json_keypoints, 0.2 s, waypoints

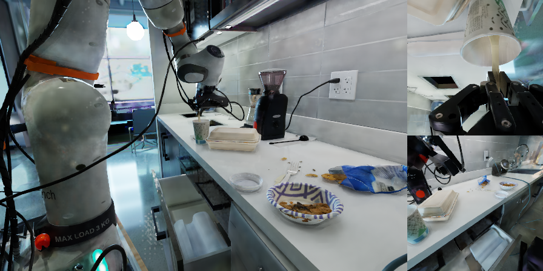R 559 406 157, 22 67 -71, -95 32 1, 10. Camera -13 -449 290, 55 80 -24, 82 -58 -4
{"arm": {"points": [532.5, 325.8, 241.8, 572.6, 401.4, 156.4, 544.5, 411.0, 156.8]}}

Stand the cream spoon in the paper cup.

{"arm": {"points": [537.0, 328.0, 228.1, 574.0, 404.9, 143.1, 554.9, 411.5, 143.2]}}
